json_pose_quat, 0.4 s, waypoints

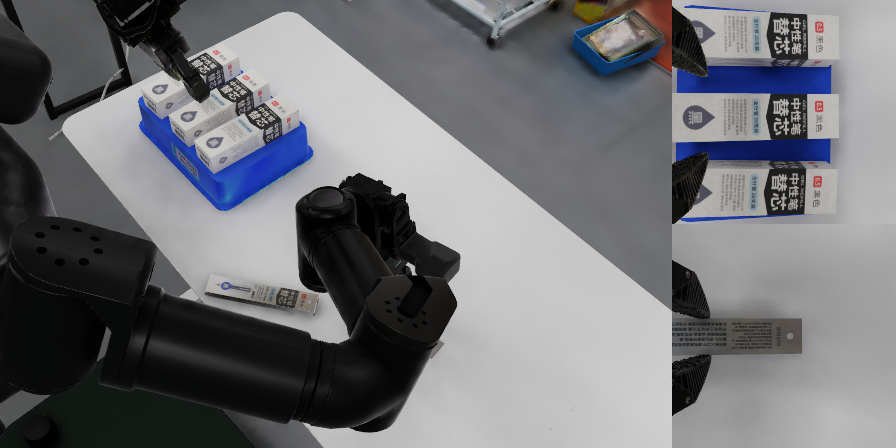R 422 -261 54, 2 -20 -98, -100 -10 0, 34. L 444 261 162, 25 -1 -97, -4 -100 0, 69. Camera -43 -610 1064, 42 43 -80, 72 -69 1
{"right": {"position": [0.422, -0.261, 0.054], "rotation": [0.068, 0.736, -0.669, 0.075], "gripper": 0.034}, "left": {"position": [0.444, 0.261, 0.162], "rotation": [0.001, 0.992, -0.018, 0.128], "gripper": 0.069}}

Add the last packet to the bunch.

{"right": {"position": [0.342, -0.120, 0.060], "rotation": [0.051, 0.846, -0.524, 0.085], "gripper": 0.028}}
